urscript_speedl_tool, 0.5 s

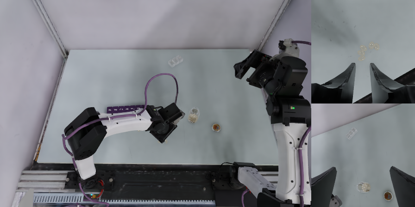R 311 581 478, -4 32 95, 92 37 -8, 85. L 12 917 361, 21 95 21, 71 -1 -70, 22. Camera 963, -1 86 51, 100 1 0

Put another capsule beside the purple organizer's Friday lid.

speedl(in_tool([0.000, 0.000, 0.000, 0.00, 0.00, 0.00]), a=5) # right
rq_move(0) # right
speedl(in_tool([0.000, -0.005, 0.002, 0.01, 0.00, -0.02]), a=5) # left
rq_move(188) # left
